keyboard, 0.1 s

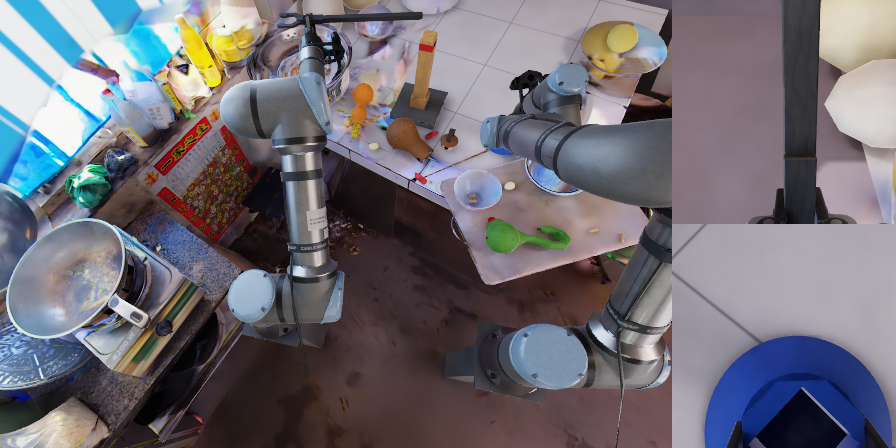R 451 917 726, -5 94 34, 99 0 12, 67. L -163 712 1046, -6 0 100, 1 100 0, 17. Camera 973, -10 91 41, 99 11 0

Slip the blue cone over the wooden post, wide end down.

R> a8 r17 w4 q1 x41 L> x17
